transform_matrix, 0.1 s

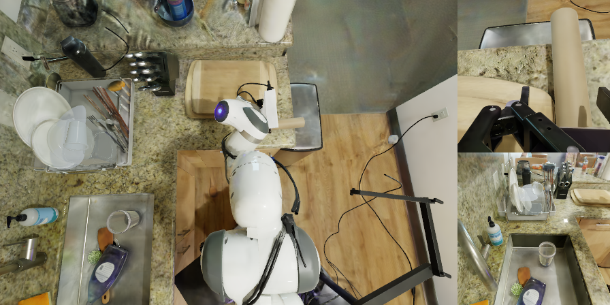R 476 -486 252, -19 -63 -75, -82 52 -23, 74. Camera 312 -126 1123, 17 -13 -98, -60 -80 0
matrix: -0.537 -0.821 -0.192 0.476 -0.571 0.521 -0.635 -0.486 0.621 -0.232 -0.749 0.252; gripper: 0.074

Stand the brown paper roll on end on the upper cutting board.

matrix: -0.517 -0.830 -0.209 0.471 -0.579 0.518 -0.629 -0.477 0.631 -0.204 -0.748 0.247
